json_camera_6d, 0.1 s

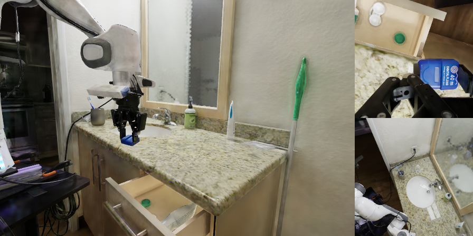R -163 69 590, -3 98 20, -86 -13 50, 55. Camera 240, 2 -99 -16
{"arm": {"position": [-0.163, 0.069, 0.590], "rotation": [-0.512, 0.153, -0.845, -0.858, -0.129, 0.497], "gripper": 0.055}}

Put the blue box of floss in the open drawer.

{"arm": {"position": [-0.136, 0.085, 0.534], "rotation": [-0.645, 0.120, -0.755, -0.763, -0.167, 0.625], "gripper": 0.016}}
